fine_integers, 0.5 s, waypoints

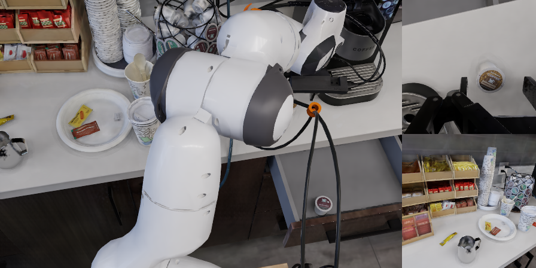R 523 -404 116, 4 1 -100, 16 99 2, 69. Camera -212 -27 1107, 55 -8 -83, -14 -99 0
52282,-40375,11555,2494,30890,202,6923

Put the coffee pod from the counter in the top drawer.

55400,-40228,9554,2761,31285,49,6846
